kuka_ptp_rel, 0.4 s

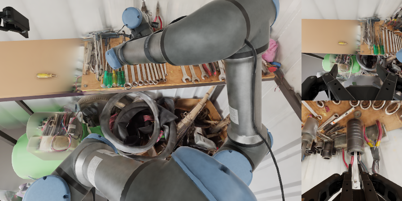R joints -58 -124 -98 -14 47 -135, 779 -134 160, 71 -36 -60, 45 89 0, 15. L joints -44 -53 -111 -85 70 40, 372 311 428, 49 0 -87, 2 -100 1, 88. Camera -60 34 757, 51 -15 -85, -16 -98 7

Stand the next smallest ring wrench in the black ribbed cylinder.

R: PTP_REL {A1 3.17, A2 8.86, A3 -7.05, A4 -13.67, A5 -0.32, A6 37.57}
R: GRIP(14.9)
